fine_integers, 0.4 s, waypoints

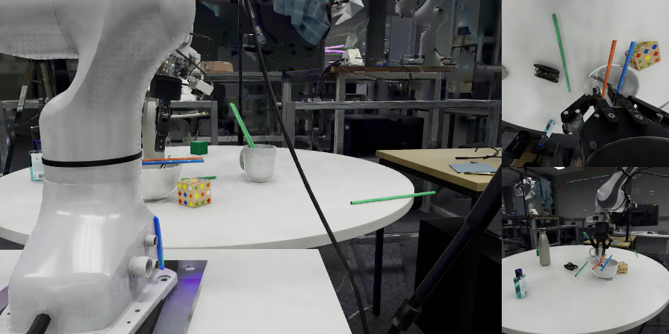R 508 32 119, -3 15 -99, -97 -26 -1, 26. Camera -490 -190 262, 98 0 -19, 0 -100 0
50821,3216,11858,-24121,18441,1657,2590

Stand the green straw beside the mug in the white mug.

57472,10568,11726,-26817,19383,-4894,2612
